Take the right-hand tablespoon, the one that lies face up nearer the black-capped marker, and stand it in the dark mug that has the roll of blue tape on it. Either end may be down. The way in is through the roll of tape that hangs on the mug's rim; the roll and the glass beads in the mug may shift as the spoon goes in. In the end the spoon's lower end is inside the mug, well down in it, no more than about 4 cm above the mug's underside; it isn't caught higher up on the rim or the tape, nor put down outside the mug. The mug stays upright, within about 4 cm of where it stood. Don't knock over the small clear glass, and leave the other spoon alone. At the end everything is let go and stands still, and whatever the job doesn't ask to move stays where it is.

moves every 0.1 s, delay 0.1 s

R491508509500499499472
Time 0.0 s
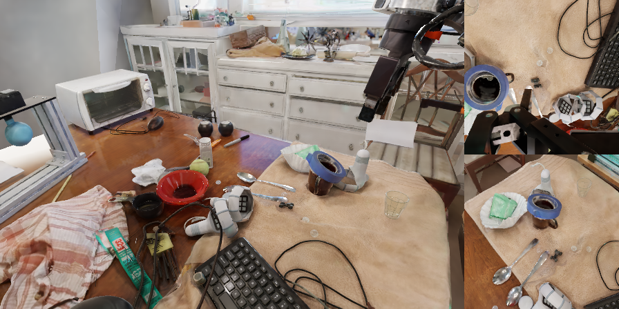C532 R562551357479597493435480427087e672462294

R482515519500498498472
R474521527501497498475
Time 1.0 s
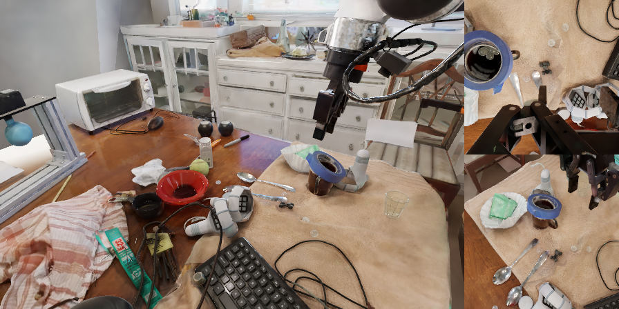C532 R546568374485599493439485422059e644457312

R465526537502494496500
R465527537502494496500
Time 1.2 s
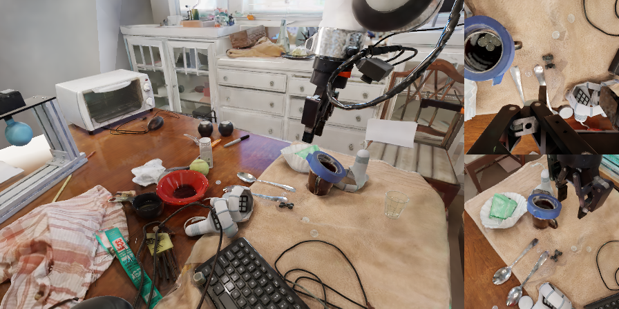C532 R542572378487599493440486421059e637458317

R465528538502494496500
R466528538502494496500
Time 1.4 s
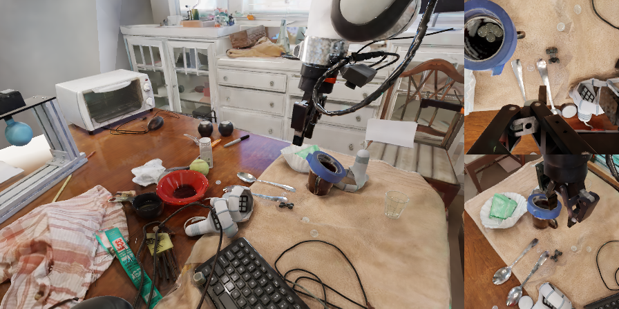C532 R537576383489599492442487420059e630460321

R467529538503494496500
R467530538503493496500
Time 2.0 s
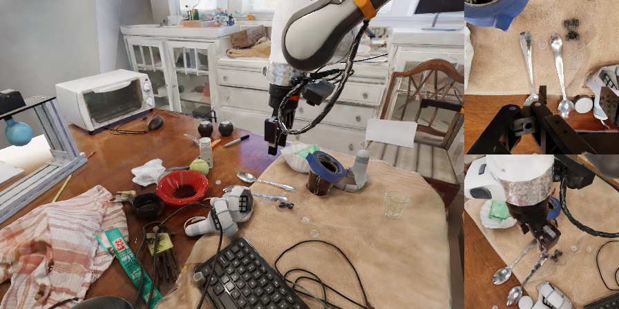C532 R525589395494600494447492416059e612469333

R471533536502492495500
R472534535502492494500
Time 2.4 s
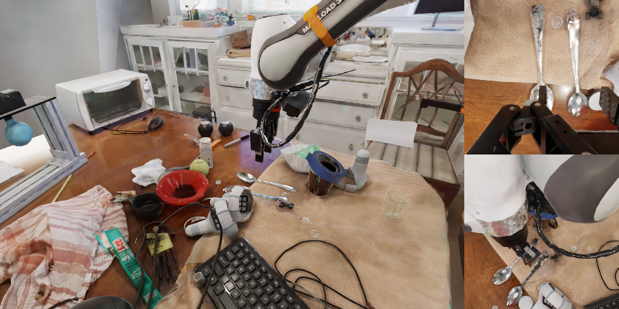C532 R518600403499600495452495412059e602479339

R476537531502492494500
R478536529502493495500
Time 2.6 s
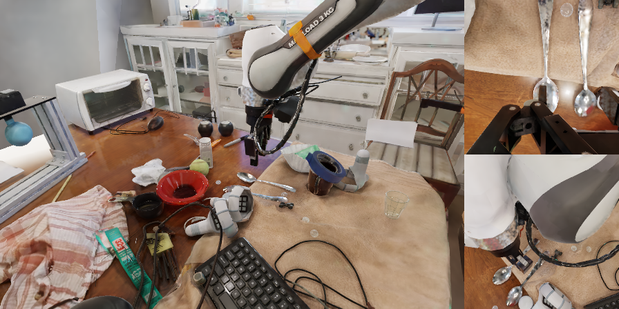C532 R515605406501600496455497411059e597485342

R483527524502495496500
R487523520501496497500
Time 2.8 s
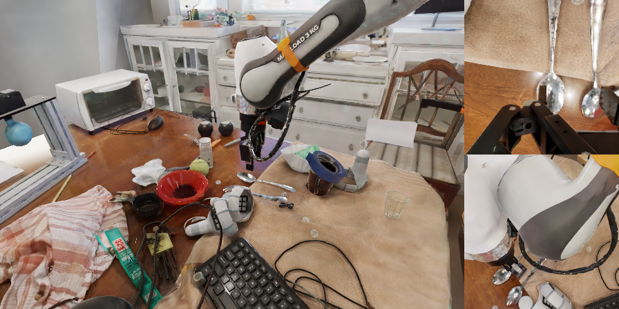C532 R512611409503600496457498410059e594490344

R491519516501497498500
R494517514501497498500
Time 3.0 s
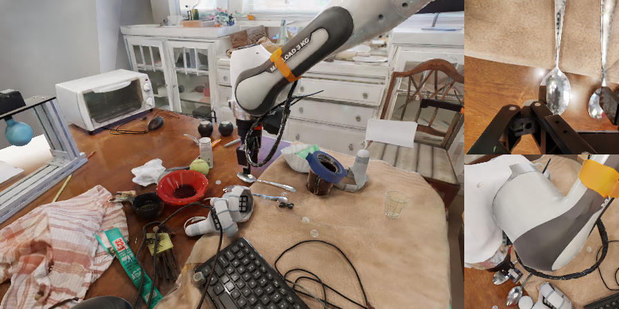C532 R511614411504600497457499410059e592493346

R495515512
R496513511
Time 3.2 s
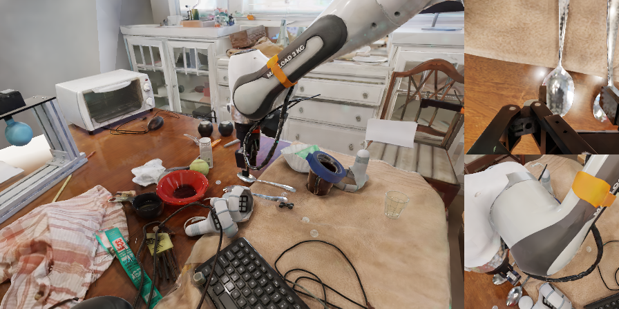C532 R510617411504600497458499409059e590496347

R496510510
R496509510
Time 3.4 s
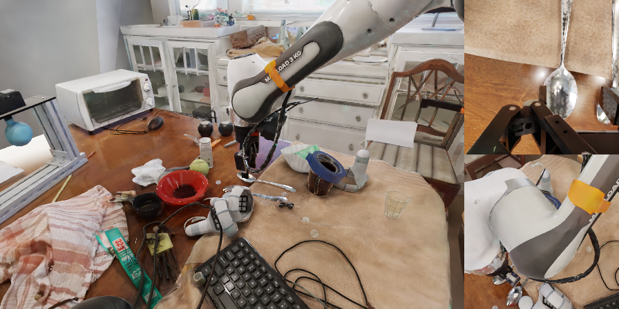C532 R510619412505600496458499409059e590497347

R496508510
R496508510
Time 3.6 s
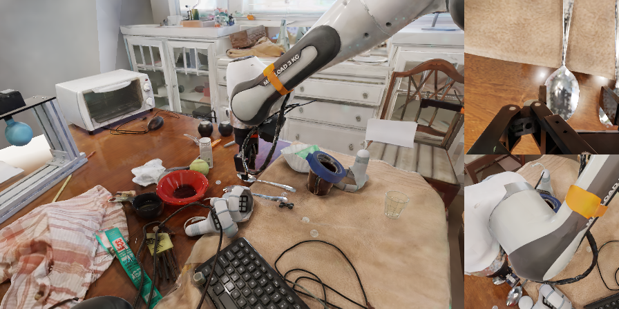C532 R510621412505600496458499409059e589499348

R497507510
R497505509
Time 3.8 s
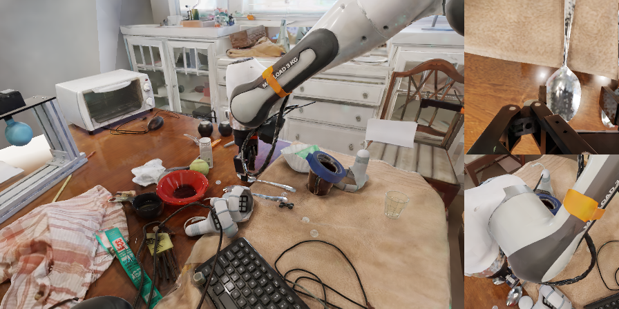C532 R509622412505600496458499409059e589500348

R497502508
R498500508
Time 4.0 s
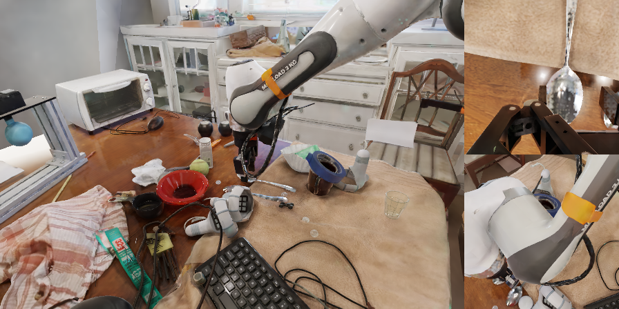C532 R509623413505600496458499409059e588500348

R498499508
R498499507
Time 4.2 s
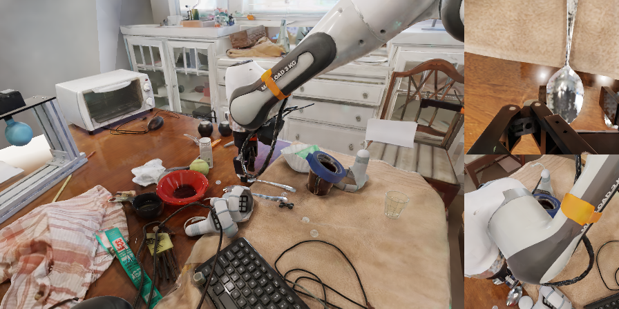C532 R509623413505600497458499409059e588500349

R499499506
R499500504
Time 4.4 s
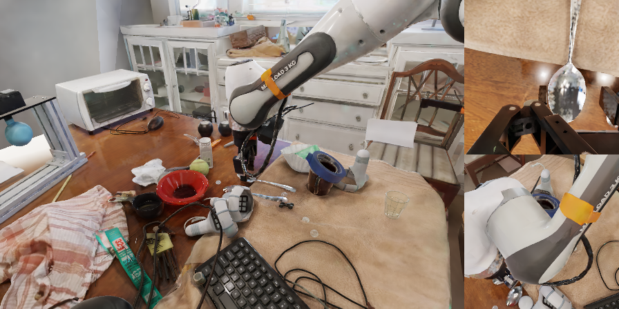C532 R509622414505600497459500409059e588501349

hold
hold
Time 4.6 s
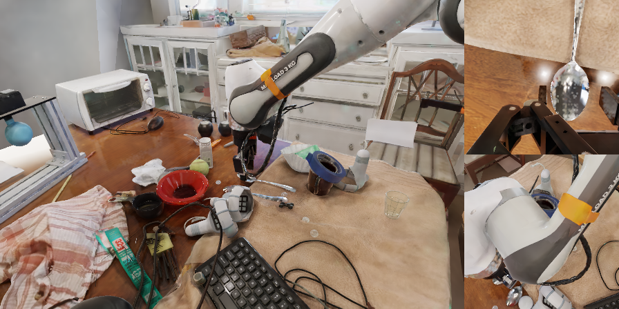C532 R509622415505600498459500409059e588501349

hold
hold
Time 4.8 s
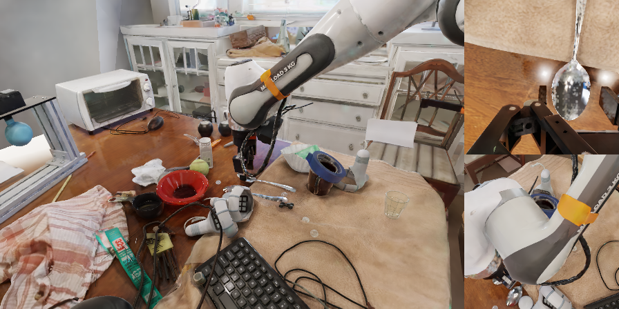C532 R509623415505600498459500409059e588501349

R501499498
R501499498
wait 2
R500504500
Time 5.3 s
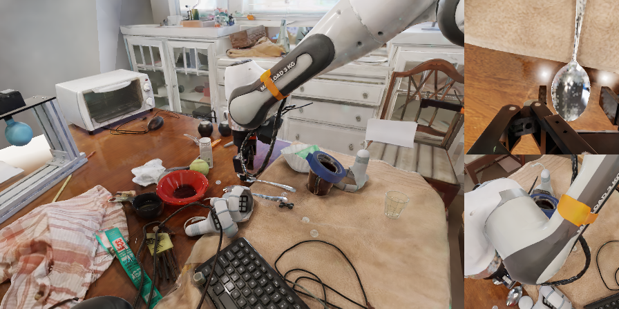C532 R509623415505600498459500409059e588502349

R500508501
R500511501
R500513501
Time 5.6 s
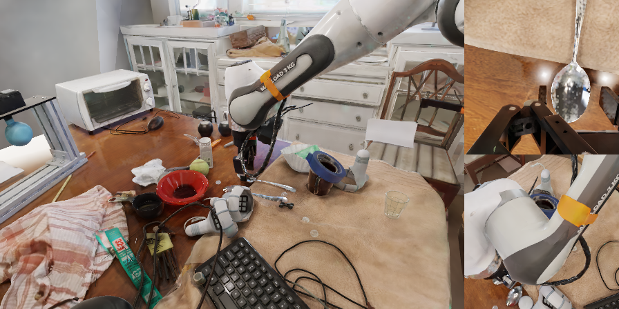C532 R509624415506600497459500409059e588502349

R499510502
R497507503
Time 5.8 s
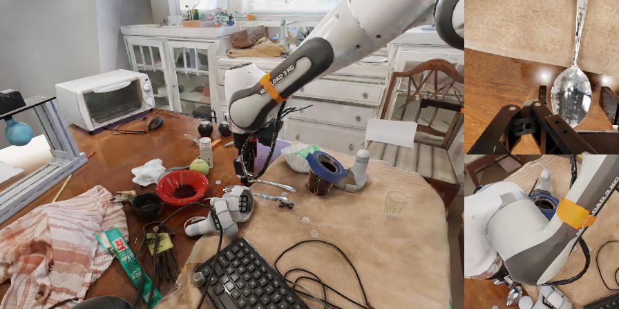C532 R510625414506600497459500409059e587503349

R497504503
R497503503
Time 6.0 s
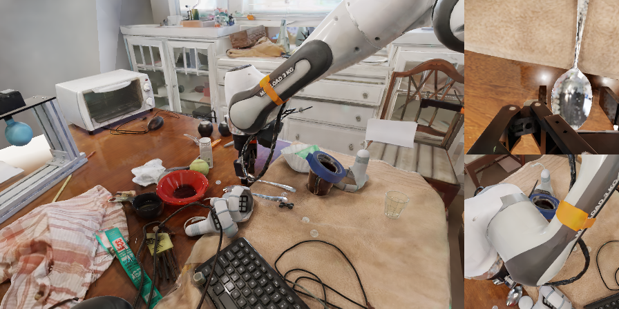C532 R510626414507600497460500409059e587503350

R497502503500501502460
R497502503500501502460
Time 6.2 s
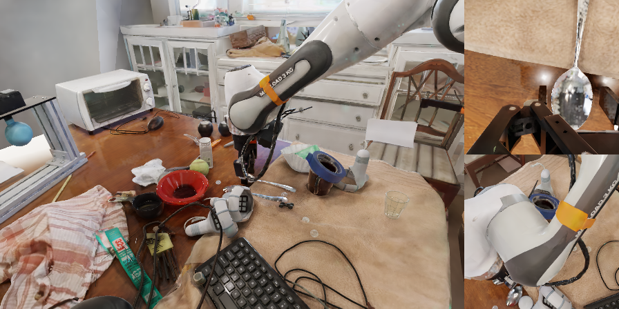C532 R510626414507600497459500409056e587503350

R497502503500501502460
R497502501500501502460
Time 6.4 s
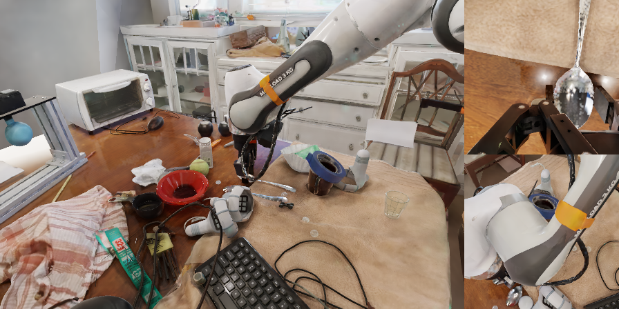C532 R510626415506600497459500409043e587503350

R497501500500500501460
R497500499500500501460
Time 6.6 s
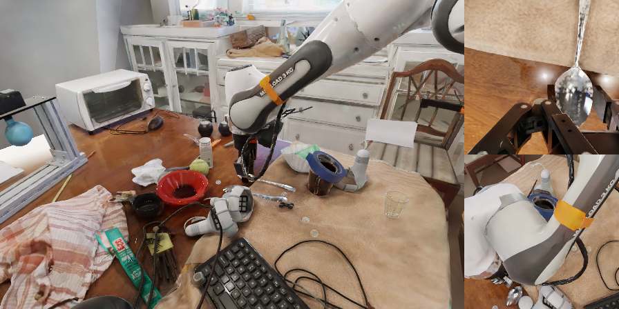C532 R509626415506600497459500409043e587503350

R498477499501500503460
R498453499502500505490
